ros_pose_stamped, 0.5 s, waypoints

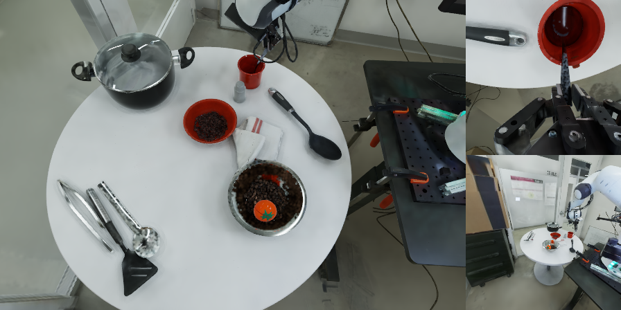R 493 -364 126, -15 -14 -98, 68 -73 0, 15. Camera 573 337 718, 2 -45 -89, -100 -5 0
pose: {position: {x: 0.4931, y: -0.3636, z: 0.1257}, orientation: {x: 0.926, y: 0.364, z: -0.096, w: 0.037}}
gripper: {position: 0.0149}

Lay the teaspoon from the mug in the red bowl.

pose: {position: {x: 0.4698, y: -0.3830, z: 0.2244}, orientation: {x: 0.929, y: 0.366, z: -0.047, w: 0.018}}
gripper: {position: 0.0000}
